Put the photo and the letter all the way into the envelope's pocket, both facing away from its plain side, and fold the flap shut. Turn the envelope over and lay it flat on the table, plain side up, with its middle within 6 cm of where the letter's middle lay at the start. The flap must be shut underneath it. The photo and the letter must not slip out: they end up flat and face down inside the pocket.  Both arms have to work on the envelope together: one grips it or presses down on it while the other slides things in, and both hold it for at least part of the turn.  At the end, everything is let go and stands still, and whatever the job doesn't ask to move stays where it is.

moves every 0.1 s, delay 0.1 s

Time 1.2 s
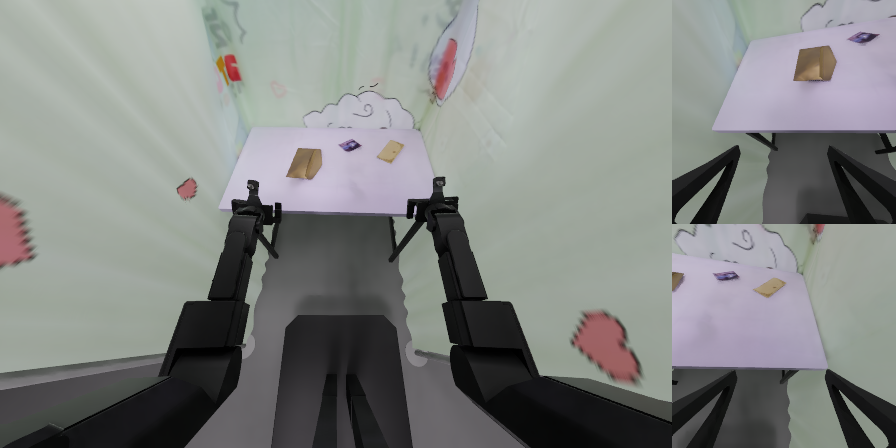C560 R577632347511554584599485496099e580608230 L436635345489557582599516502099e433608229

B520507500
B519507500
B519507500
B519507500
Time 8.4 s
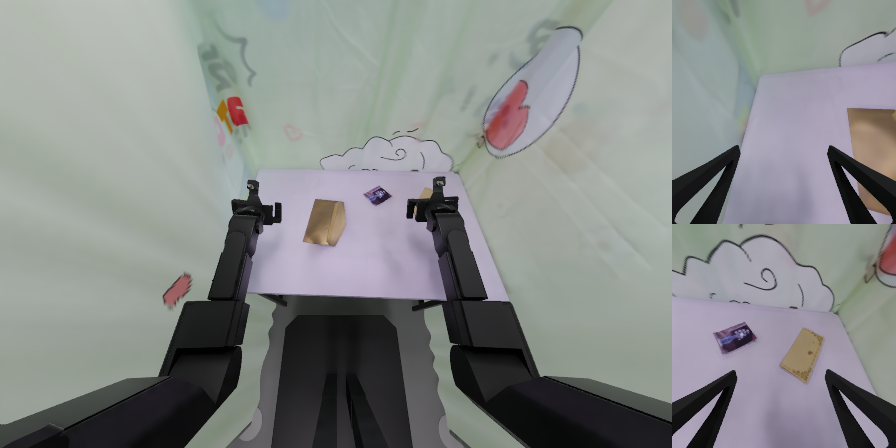C560 R575629351512554584599485496099e577606233 L434633349490557582599516502099e430605233

B519507500
B519507500
B519507500
B519507500
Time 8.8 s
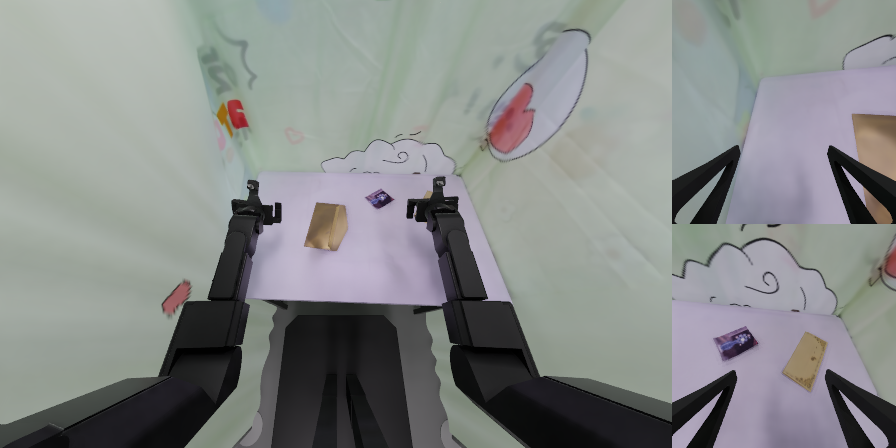C560 R575629349512554584599485495099e577606231 L434633349490557582599516501099e429605232

B519507500
B519507500
B520507500
B520507500
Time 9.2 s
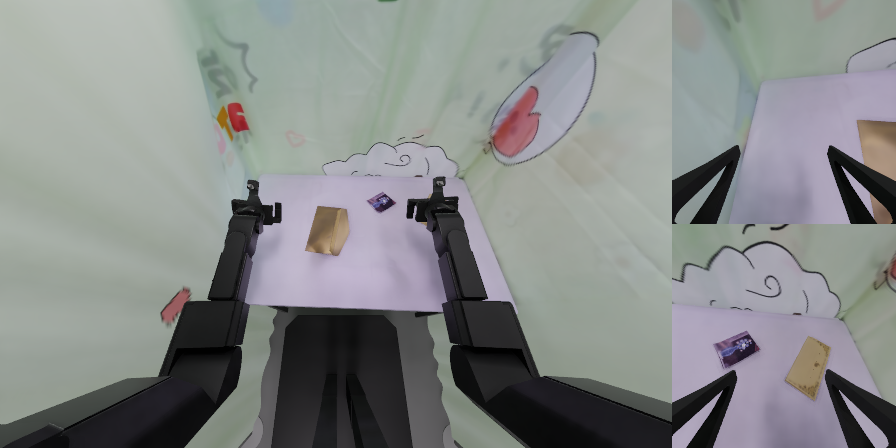C560 R577628349512554584599485495099e579605232 L437632349490557582599516501099e432604232

B520508500
B520508500
B519508500
B519507500
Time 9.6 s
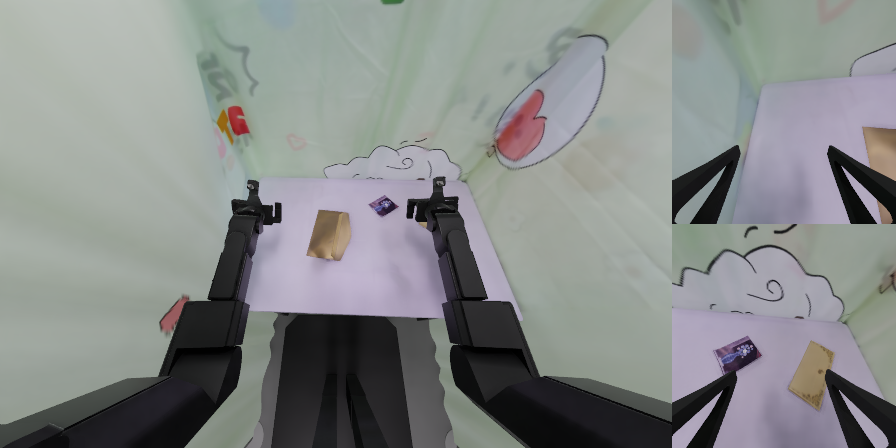C560 R576633353512554584599485495099e578610236 L435637353490557582599516501099e430610236

B519507500
B519507500
B519507500
B519507500
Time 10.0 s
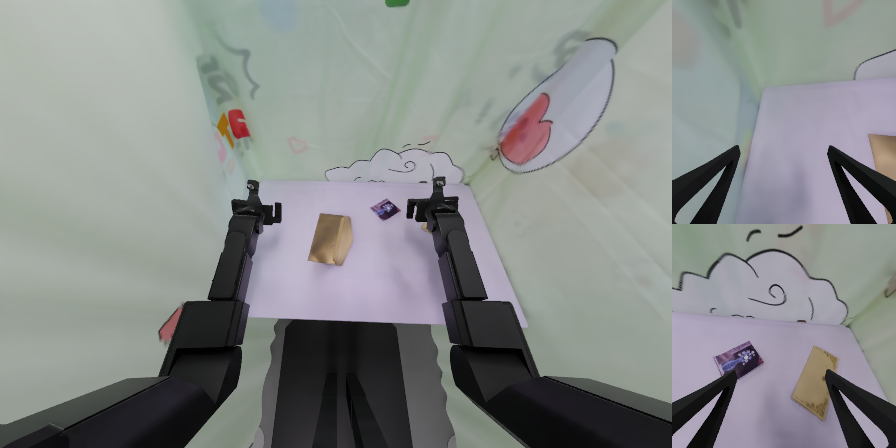C560 R574630351512554584599485496099e577606234 L433634350490557582599516501099e429606233

B519507500
B520507500
B520507500
B520507500
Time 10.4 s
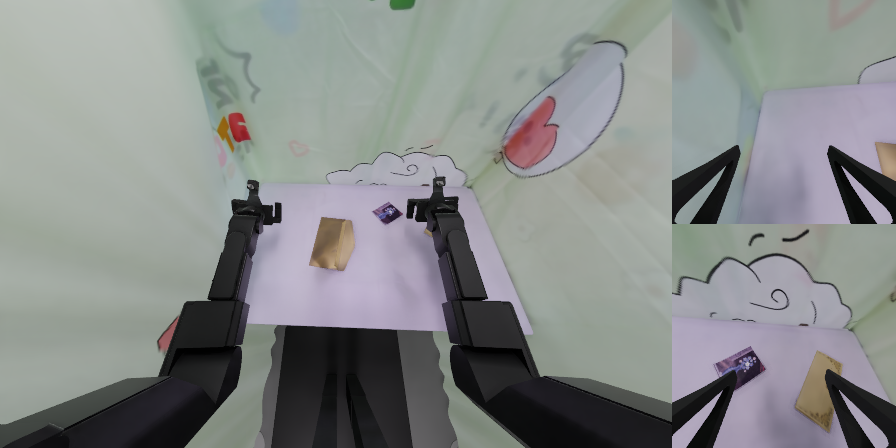C560 R577631349512554584599485495099e579607231 L436634348490557582599516501099e432607231

B520507500
B519507500
B514505500
B510504500
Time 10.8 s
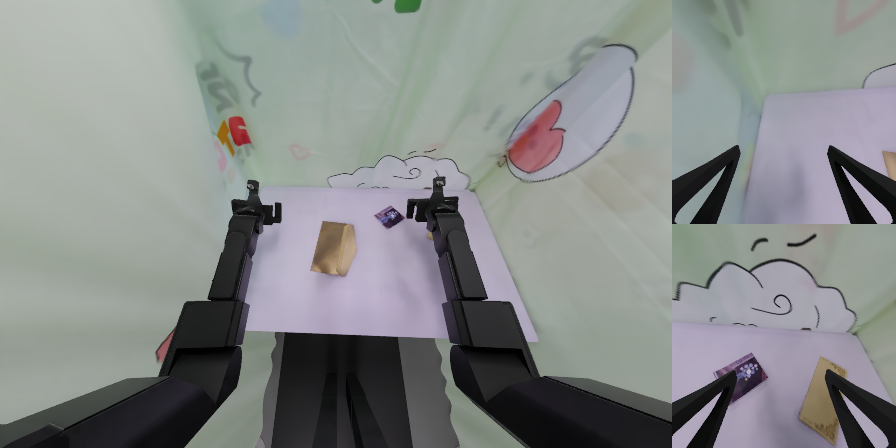C560 R576625349512554584599485495099e579602231 L436629348490557582599516501099e431601231

B505503500
hold
hold
hold
